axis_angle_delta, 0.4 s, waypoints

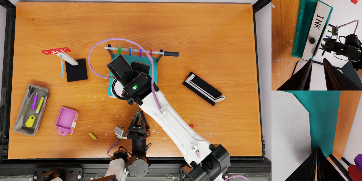R 429 -31 98, 44 -14 -89, 86 -23 46, 0. L 260 -30 89, 100 -2 0, 1 36 93, 26. Camera 298 -3 755, 8 -2 -100, 0 -100 2

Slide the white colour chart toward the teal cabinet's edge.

right position: -2.9 0.9 -0.8; rotation: 0.27 0.95 0.16 3.1
left rotation: -0.96 -0.29 -0.03 0.1; gripper: 2.6
